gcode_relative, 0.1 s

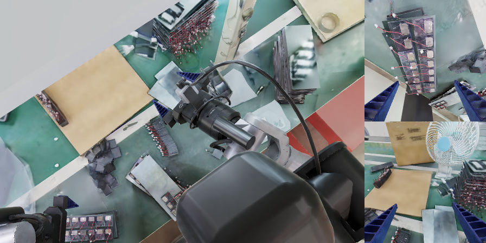R 411 -117 200, 90 24 -36, 26 -97 0, 103. L 260 316 115, -7 -18 -98, 80 -60 5, 103. Camera 148 22 1119, 17 -12 -98, -59 -81 0

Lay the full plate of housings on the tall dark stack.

T1 G91 G1 X-0.2 Y0.5 Z-0.5 A0.1 B0.4 C0.0 S103.4
T2 G91 G1 X-1.9 Y0.4 Z-1.2 A-0.4 B0.7 C0.3 S103.4
